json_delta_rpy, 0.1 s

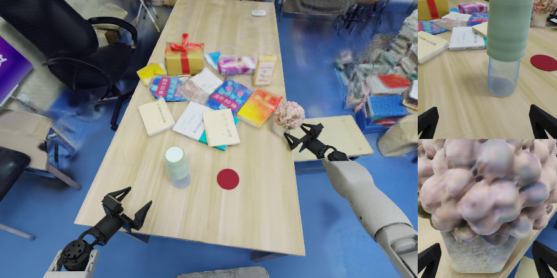R 674 -366 53, 86 51 -8, 51 -86 2, 89. L 398 266 137, 77 -58 -27, -60 -80 -1, 89. Base. Head -5 56. Camera 164 55 799, 55 -5 -83, -9 -100 0

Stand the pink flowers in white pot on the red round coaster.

{"right": {"position": {"x": 5.5, "y": 5.0, "z": -1.5}, "rotation": {"roll": 0.1, "pitch": 0.1, "yaw": 0.1}, "grip": 1.00}, "left": {"grip": 1.00}}
